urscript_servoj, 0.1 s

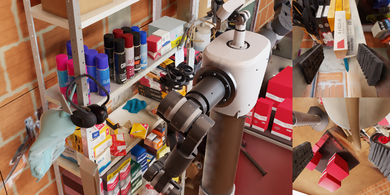R joints 37 27 146 104 -74 87 -5, 338 -504 484, -2 0 -100, 65 -76 -1, 80. L joints 67 92 -1 -53 109 40 -53, 392 -114 38, 68 -73 -1, 0 1 -100, 48. Camera -511 1331 1360, 48 -67 -57, -81 -59 0
servoj([0.6475, 0.4680, 2.5466, 1.8129, -1.2922, 1.5255, -0.0840]) # right
rq_move(0) # right
servoj([1.1755, 1.6003, -0.0186, -0.9288, 1.9004, 0.7001, -0.9279]) # left
rq_move(103) # left

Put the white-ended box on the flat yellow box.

servoj([1.1616, 1.6208, -0.0151, -0.9004, 1.8978, 0.6974, -0.9451]) # left
rq_move(124) # left
